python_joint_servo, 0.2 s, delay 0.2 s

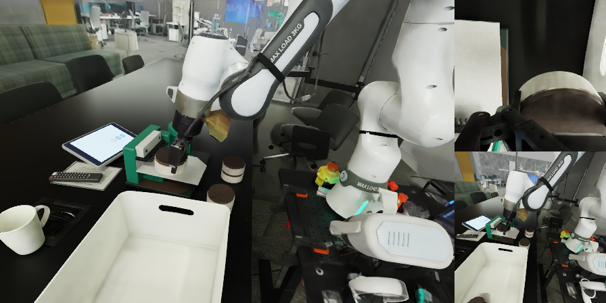R joints 11 10 -6 -136 -1 159 10, 558 47 212, 20 -1 -98, 7 100 1, 79. Camera 429 561 583, -1 -86 -52, -99 -6 13
arm.servo_j([0.192, 0.180, -0.101, -2.378, -0.023, 2.778, 0.172])
arm.gripper.move(0.079)

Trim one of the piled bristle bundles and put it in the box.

arm.servo_j([0.381, 0.245, -0.045, -2.222, -0.138, 2.644, 0.504])
arm.gripper.move(0.039)
